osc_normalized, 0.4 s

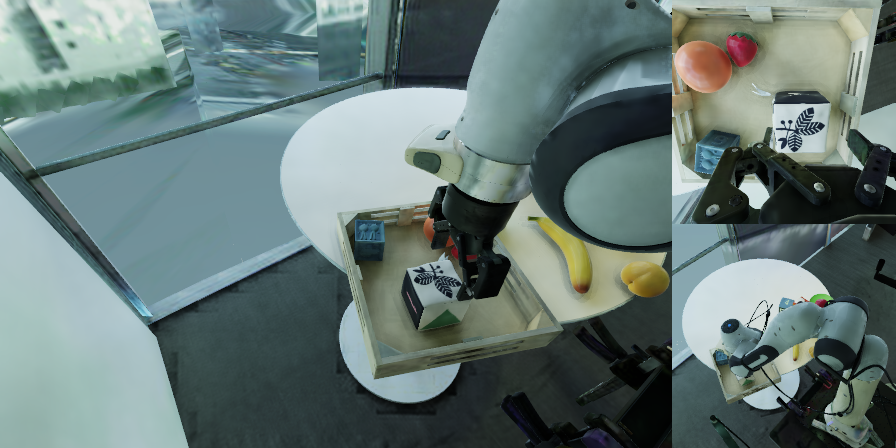R 460 165 117, -2 -1 -100, -92 38 1, 87. Camera 315 453 503, 59 -37 -72, -53 -85 0

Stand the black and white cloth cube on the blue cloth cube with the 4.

[-0.002, 0.000, 0.010, 0.009, 0.002, -0.004, -1.00]
